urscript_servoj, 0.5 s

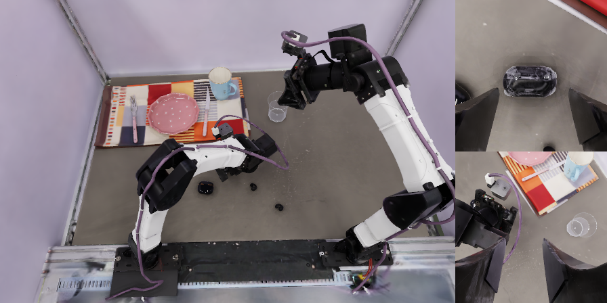R joints 22 88 108 -60 -31 -23, 326 -97 356, 41 73 -54, 87 -50 -2, 47. L joints -54 116 79 -50 -42 -86, 296 52 37, 56 36 -75, 54 -84 1, 87. Camera -179 29 951, 50 3 -87, -1 -100 -5
servoj([0.3792, 1.5305, 1.8927, -1.0432, -0.5404, -0.4084]) # right
rq_move(121) # right
servoj([-0.9462, 2.0165, 1.3834, -0.8767, -0.7272, -1.4964]) # left
rq_move(4) # left

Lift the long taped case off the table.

rq_move(118) # right
servoj([-0.9288, 2.0298, 1.3486, -0.8299, -0.7193, -1.4746]) # left
rq_move(3) # left
